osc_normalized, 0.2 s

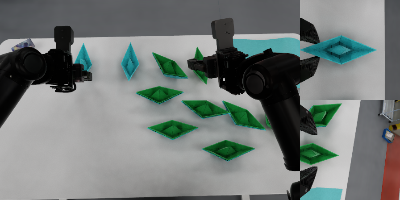R 643 -167 112, 66 14 -74, 21 -98 1, 66. L 610 250 34, 40 1 -92, 3 -100 0, 27. Camera 152 1 857, 42 1 -91, 1 -100 0

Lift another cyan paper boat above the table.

[-0.004, -0.046, -0.041, 0.000, -0.001, -0.084, -0.30, -0.002, 0.002, 0.000, 0.002, -0.001, 0.001, 0.53]
